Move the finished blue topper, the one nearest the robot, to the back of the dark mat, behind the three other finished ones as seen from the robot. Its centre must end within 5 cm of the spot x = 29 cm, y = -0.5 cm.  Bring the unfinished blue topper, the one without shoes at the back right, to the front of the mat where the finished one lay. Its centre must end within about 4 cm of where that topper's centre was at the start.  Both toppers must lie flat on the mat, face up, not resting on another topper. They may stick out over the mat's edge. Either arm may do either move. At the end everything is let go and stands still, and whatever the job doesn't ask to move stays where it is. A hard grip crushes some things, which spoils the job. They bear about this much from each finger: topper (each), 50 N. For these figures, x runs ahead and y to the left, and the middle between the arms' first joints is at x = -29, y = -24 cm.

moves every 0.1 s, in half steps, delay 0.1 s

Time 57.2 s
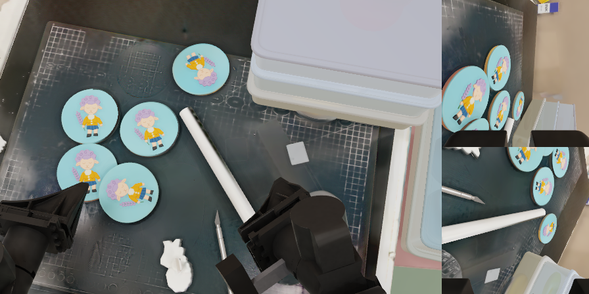C573 R523691293459571558462429559030 L451700297519538591506407537000

hold
R473510493501494498500 L497502491498502499514
R446522486499488497500 L492506485497500501507
R429532480499484497500 L490510480495500503506
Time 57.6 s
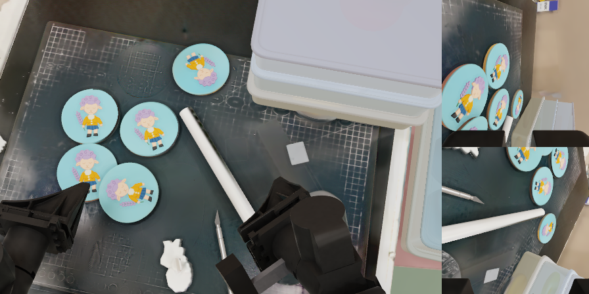C573 R522690293459570559461428558030 L452698296521537591506407537012

R415542476494480498500 L485518476491498503500
R416554474492480497500 L484524472489500503509
R420560475491482497500 L486524474491500503505
R420562473489482494500 L486528472492500506507
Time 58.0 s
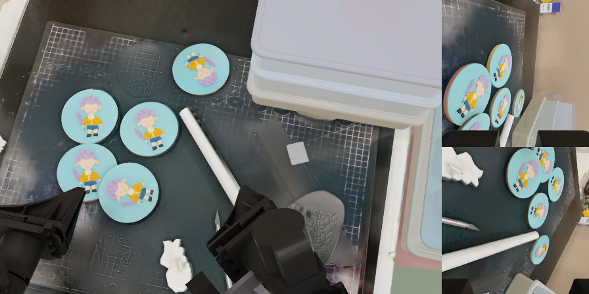C573 R508694289452569554454427552030 L450698294520539590505408539009

R418562475491482495500 L487532470490500505500
R420558475491484495500 L485532470490500505500
R421558478491484495500 L485530470490500505505
R420558481493482496500 L486530468489502507505
